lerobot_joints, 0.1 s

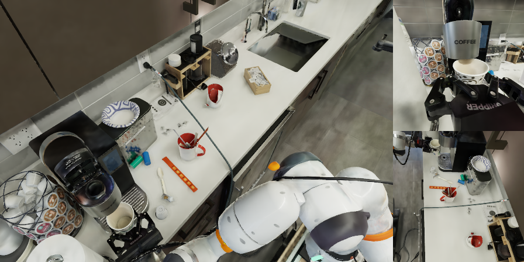R joints 48 32 11 -106 -114 106 -39, 572 499 168, 100 -9 -5, -9 -100 -4, 82. Camera 187 525 999, 43 -44 -79, -72 -69 -1
{"j1.pos": 47.8, "j2.pos": 32.5, "j3.pos": 10.6, "j4.pos": -106.2, "j5.pos": -113.5, "j6.pos": 106.2, "j7.pos": -39.2, "grip.pos": 93}

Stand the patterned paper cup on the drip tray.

{"j1.pos": 46.0, "j2.pos": 39.2, "j3.pos": 8.8, "j4.pos": -96.5, "j5.pos": -114.2, "j6.pos": 110.5, "j7.pos": -44.4, "grip.pos": 93}
